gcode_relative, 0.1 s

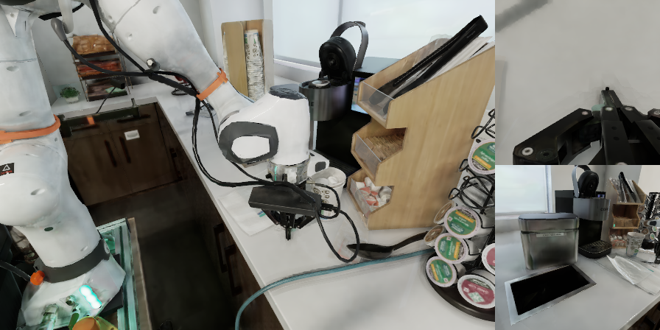R 461 -150 13, 1 0 -100, -72 70 0, 2. Camera 201 -553 482, 33 80 -49, 90 -43 -8

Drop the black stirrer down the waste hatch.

G91 G1 X-5.3 Y-5.1 Z3.6 A0.0 B0.0 C0.0 S0.1
